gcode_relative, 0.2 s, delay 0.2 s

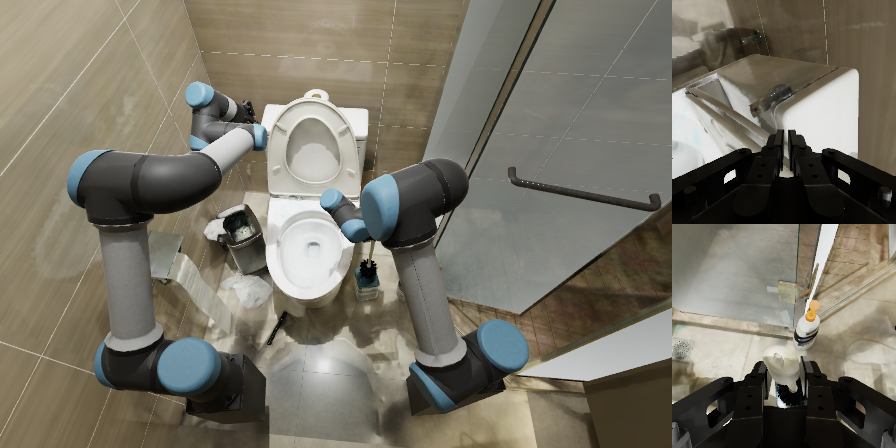R 501 -146 511, 3 -56 -83, -100 -4 -1, 25. L 828 270 769, 46 -37 -80, 75 -32 58, 6. Camera -186 43 1641, 55 -4 -84, -6 -100 0

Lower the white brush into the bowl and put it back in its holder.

T1 G91 G1 X0.5 Y-0.1 Z-11.2 A0.0 B0.0 C-0.2 S0.4
T2 G91 G1 X0.2 Y1.7 Z-4.1 A0.5 B-1.3 C-0.6 S2.0
